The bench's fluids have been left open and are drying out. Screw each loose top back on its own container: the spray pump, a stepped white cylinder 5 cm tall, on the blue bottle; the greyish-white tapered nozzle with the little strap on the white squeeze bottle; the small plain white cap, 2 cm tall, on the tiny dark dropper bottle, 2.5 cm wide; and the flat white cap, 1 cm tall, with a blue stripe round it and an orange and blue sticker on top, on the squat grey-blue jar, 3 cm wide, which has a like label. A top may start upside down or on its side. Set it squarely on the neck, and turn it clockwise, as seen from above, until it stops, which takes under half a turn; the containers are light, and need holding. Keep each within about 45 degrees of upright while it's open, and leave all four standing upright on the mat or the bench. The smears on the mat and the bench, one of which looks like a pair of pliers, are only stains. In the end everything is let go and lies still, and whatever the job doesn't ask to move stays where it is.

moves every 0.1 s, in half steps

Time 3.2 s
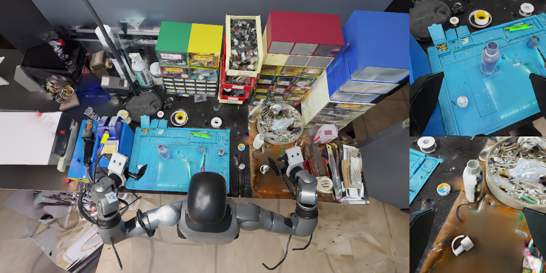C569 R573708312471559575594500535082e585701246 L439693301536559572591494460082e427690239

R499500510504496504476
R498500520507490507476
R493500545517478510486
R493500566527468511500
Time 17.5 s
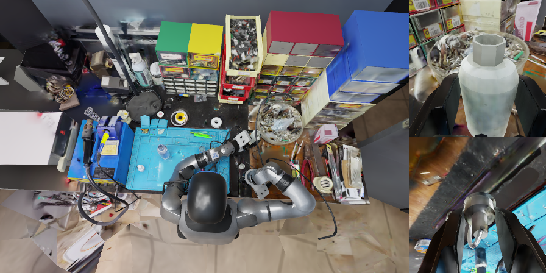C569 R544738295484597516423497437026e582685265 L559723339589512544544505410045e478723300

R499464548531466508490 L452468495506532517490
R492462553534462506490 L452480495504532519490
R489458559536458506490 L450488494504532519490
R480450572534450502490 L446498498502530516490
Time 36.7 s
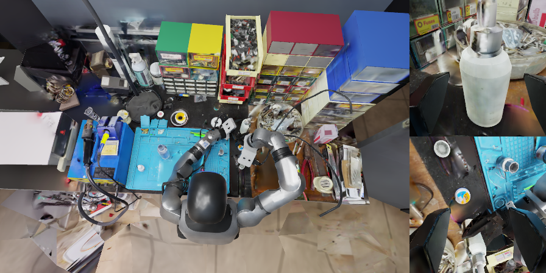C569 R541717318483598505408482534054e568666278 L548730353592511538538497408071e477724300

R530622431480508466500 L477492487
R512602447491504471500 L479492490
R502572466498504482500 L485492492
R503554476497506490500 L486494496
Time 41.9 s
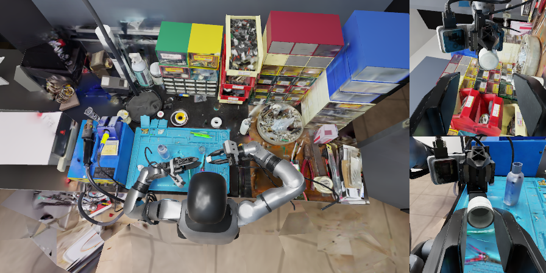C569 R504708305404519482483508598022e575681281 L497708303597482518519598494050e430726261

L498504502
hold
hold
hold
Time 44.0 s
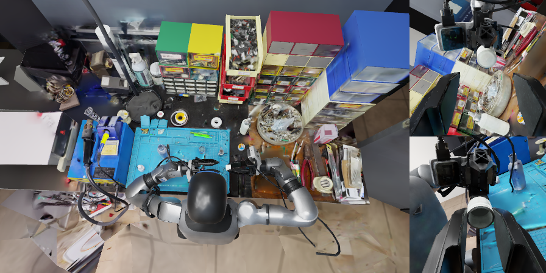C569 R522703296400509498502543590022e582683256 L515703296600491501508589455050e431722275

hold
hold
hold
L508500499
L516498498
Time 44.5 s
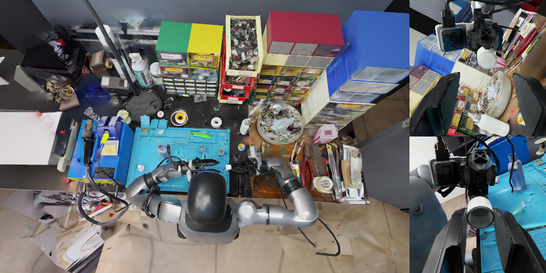C569 R522703296400509498503543590022e582683256 L516703295600491501508589455050e432723276

L528498497500498498500
L538500498500496498500
L538502498
L534504502
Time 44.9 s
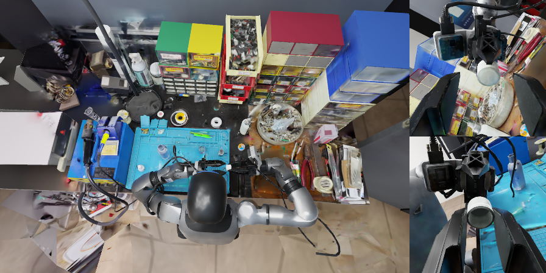C569 R522703296400509498503543590022e582683256 L522701294599489500510588454050e436725281

L524504505
L518504504
L508502503502498500460
L504502502502498500460
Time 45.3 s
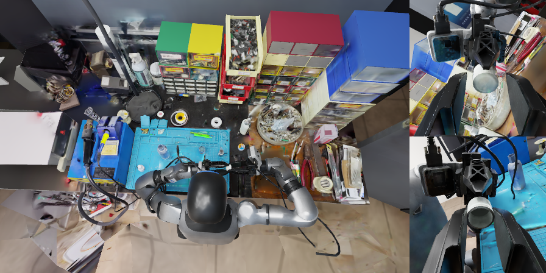C569 R522703296400509498503543590022e582683256 L525702295599490501510588454030e438726283

L500500502502498498471
L500500502502498500486
L500500502502498500486
L500500502502498500486
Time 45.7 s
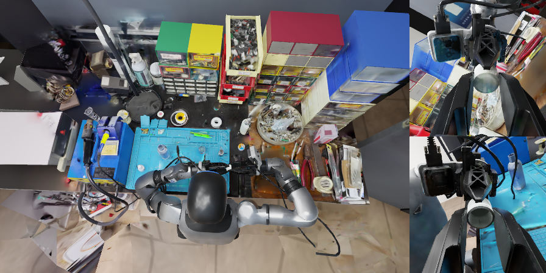C569 R522703296400509498503543590022e582683256 L525702295599490501510588454023e438726283

R498500500500500500529
R498500500500500500529
R498500500500500500522
R498500500500500500505
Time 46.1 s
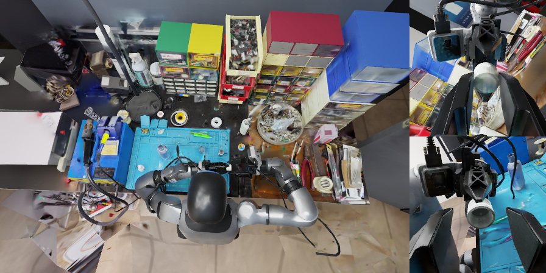C569 R522703296400509499503543590050e582683256 L525702295599490502510589455023e438726283

hold
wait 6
R508498501
R514498500
R538496500
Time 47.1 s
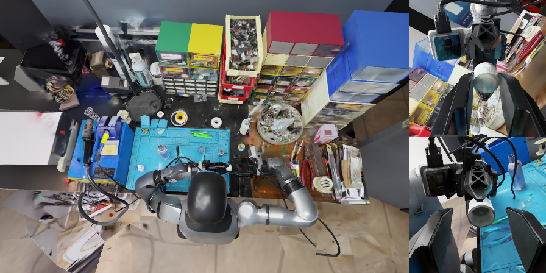C569 R524702296400509498502544590050e582683256 L525702295599490502510589455023e438726283

R558496503
R544532517495522487500
R519568528492542479500
R497598544503552470500
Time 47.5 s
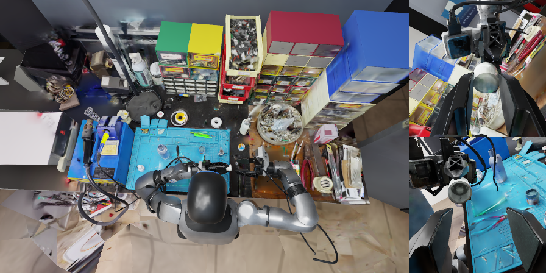C569 R530709300402516514520544587050e582684253 L525702295599490502510589455023e438726283

R486608555518548468500
R483602560530542469500
R482592556533534472500
R484580553537528478500
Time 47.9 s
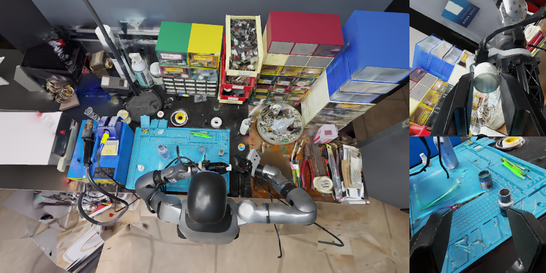C569 R527727310414530541549526583050e582685260 L525702295599490502510589455023e438726283

R482570548540524484500
R485556545541518493500
R485542541540514499500e491566563
R491522529532506504500e494556536
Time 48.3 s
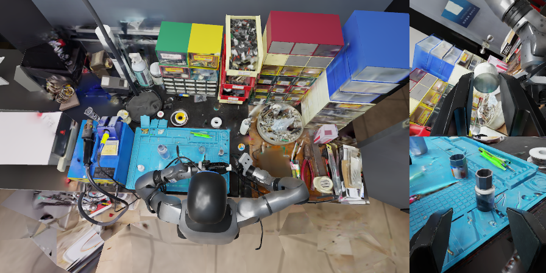C569 R525740316421527556559508580050e581692275 L525702295599490502510589455023e438726283

R489500523528498505500
R490486517520494504500
R494494503510496501500
R496496498
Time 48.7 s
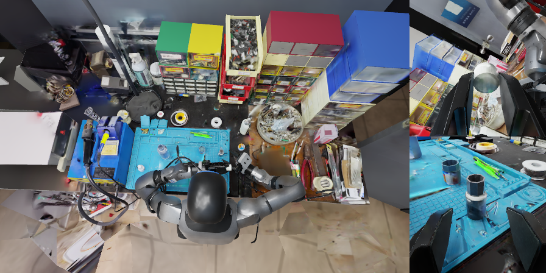C569 R524740319421520558559502580050e580697277 L525702295599490502510589455023e438726283

R494498495
R494498495
R494498495
R496498496
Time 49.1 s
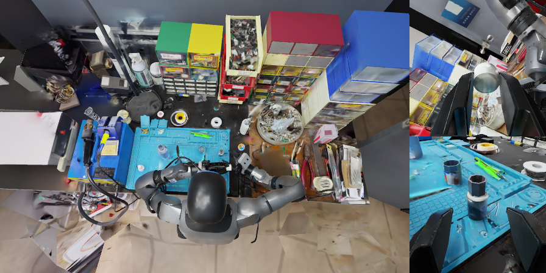C569 R524740319421519558559501581050e580697277 L525702295599490502510589455023e438726283

R496498498
hold
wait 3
R496502504
R491504507
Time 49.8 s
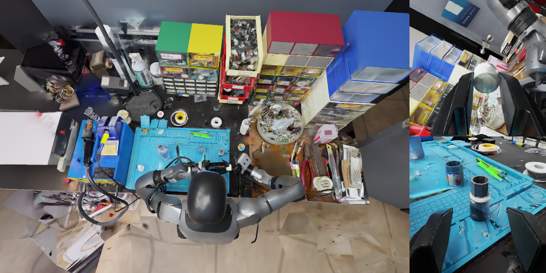C569 R523740319420519557558501581050e580697278 L525702295599490502510589455023e438726283

R482506514
R477508522
R477510524
R481510522
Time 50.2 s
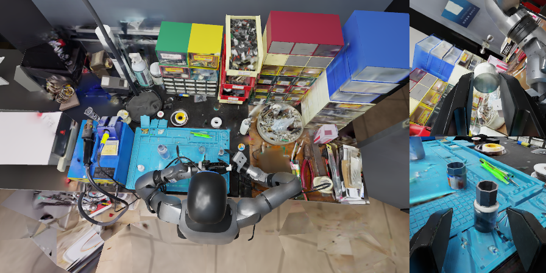C569 R518741321419519556557501582050e578699281 L525702295599490502510589455023e438726283

R490508517500502498488
R494504513500502500488
R499502510500502500462
R501500508500502500469
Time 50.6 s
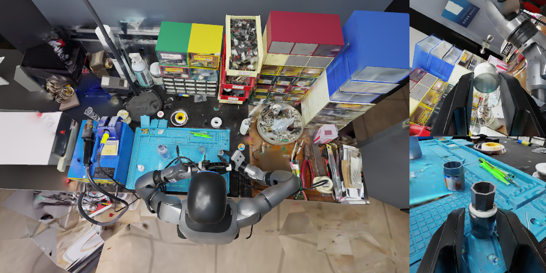C569 R517742323419519556557501582025e577700283 L525702295599490502510589455023e438726283

R502500504500502500481
R502500504500502500487
R502500504500502500487
R502500504500502500487
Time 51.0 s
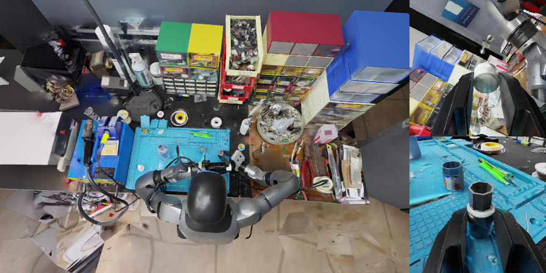C569 R517742323420519556558501582022e577699283 L525702295599490502510589455023e438726283

R506486499 L502500502501502508490
R511472495500500498490 L502502504502504518490
R531468475504480486490 L505516511505500547490
R549476457507460473490 L506532517502496569490
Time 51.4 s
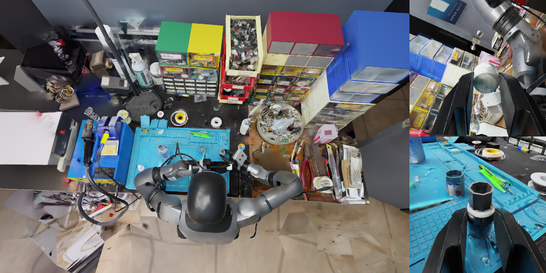C569 R520737321417521552552496585022e578695280 L526703296600507501494591459023e439720288

R560492448504444464490 L507546523499488576490
R560504448501436460490 L509558527493482576490
R558512454496432461490 L511564531492474570490
R559510460494432461490e500496498 L513562532490470567490
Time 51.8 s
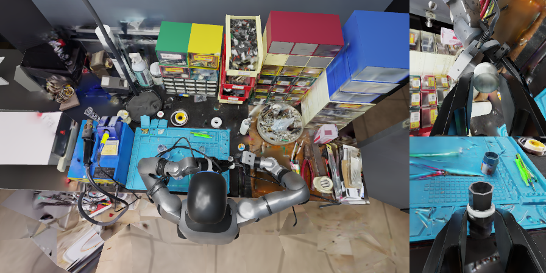C569 R529736313409539516512488598022e580688275 L528710299588547509460582460023e447705299

R556508466492432463490e495502511 L517566532488464569490
R550500471494432463490 L520566534486460575490
R542500481494440465490 L518562536486460571490
R536500484494450467490 L516556536487464565490
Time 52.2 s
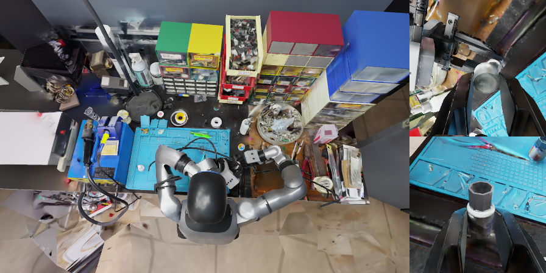C569 R536737307420557479470494595022e578688279 L533721301558579517437558448023e466692305

R525502491495466475490 L511542529491474543490
R517500496496480481490 L510530521495482526490
R508500501499490492490 L504514517497488510490
R506500503 L505500511500494502490
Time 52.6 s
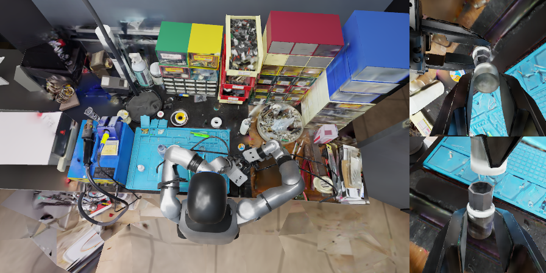C569 R539737306430563467458500591022e577688281 L534727303543588518434545440023e475688304

R504498504 L503492508
R504498502 L504492504
R502498502 L504492504
L503492506
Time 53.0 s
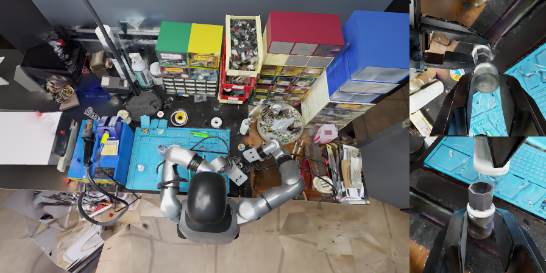C569 R539737306430563467457500590022e576688282 L534727304543589519434544440023e475688304

L504492504
L502494504
L502494502
L502496502
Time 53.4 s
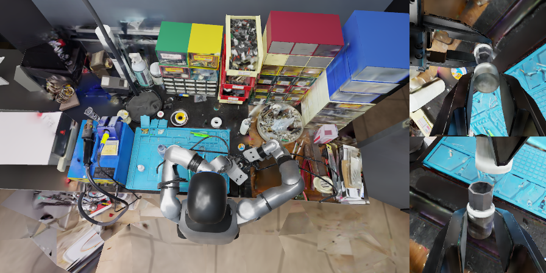C569 R539737306430563467457500590022e576688282 L534726304543588519435545439023e475688304

hold
hold
hold
hold
L504502496500500498505
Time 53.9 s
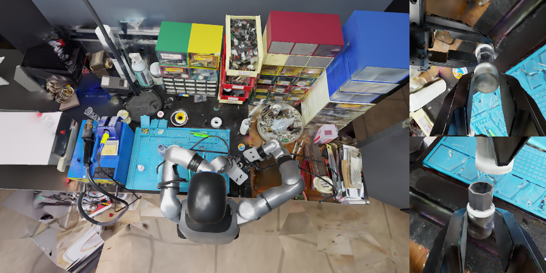C569 R539737306430563467457500590022e576688282 L534726304543588519435545440023e475688304

L509506493
L515514496
L514522498
L513528506
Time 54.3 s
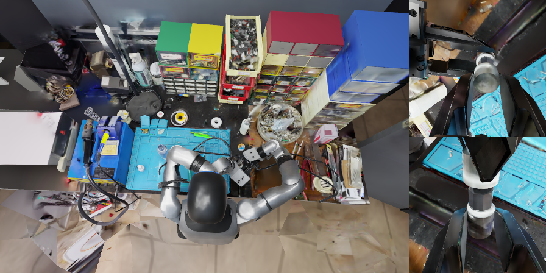C569 R539737306430563467457500590022e577688282 L537728303544587519435546440023e477690304

L513532508
L511530509
L511526507
L506516505506512503500
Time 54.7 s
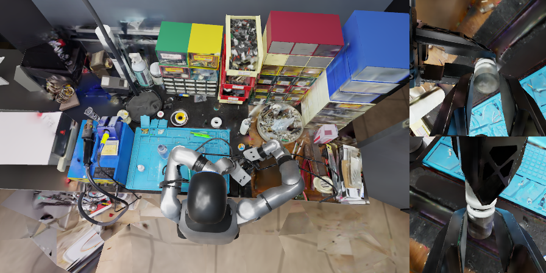C569 R540737306430564468459500591022e577688281 L539731305545587520435547440023e478692305

L502512502511524507500
R494498499 L500510500524550515500
R494498497 L498510500534568520500
R496498500 L498512500539580525500
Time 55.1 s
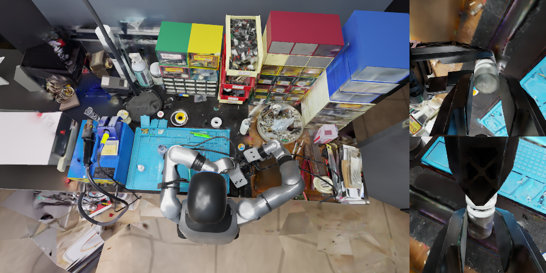C569 R540737306430564468459500591022e577688281 L539732305544588520417548470023e475688304

R496498500 L498512500539582525500
R496498500 L498512500541584525500
R496498500 L498512500541584525500
R496498500 L498512500541584525500
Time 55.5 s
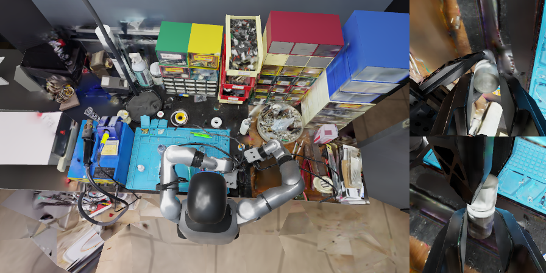C569 R540737306430564468458500591022e577688281 L538732305542588520411537526023e474684303

R496498502 L496510502541584527500
R496500502 L496510502541586527500
L498508502543588527500e516500498
L498506502543590525500e520502498
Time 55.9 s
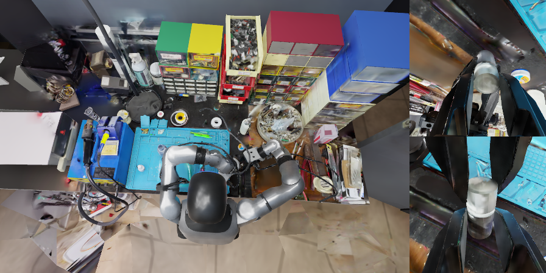C569 R539737306430563467458500591022e577688282 L538733305540589522435511575023e476682302

L498506502543590525500
L498506502543588525500
L498504502543586525500
L498504504539578525500
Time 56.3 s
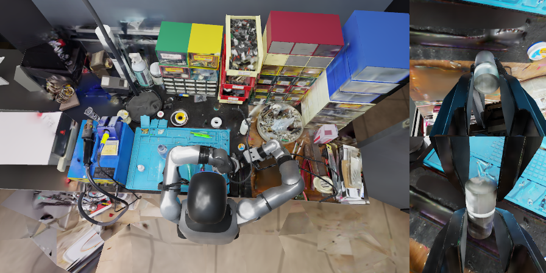C569 R539737306430563467457500590022e577688282 L537733306541588523483482597023e479682302

L500504504536570522500
L500504502534564520500e512512503
L500504502532562518500e506506501
L502502500536568518500
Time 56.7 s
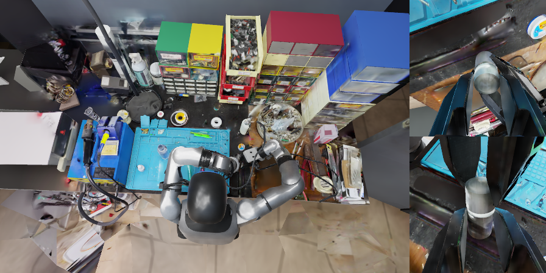C569 R539737306429563468458499591022e576688282 L537733307540588525523464590024e481681301

L502504498538576520500
L502504500538574520500
R504502498 L502506498532568518505e504424450
R504502498 L500510498521548512500
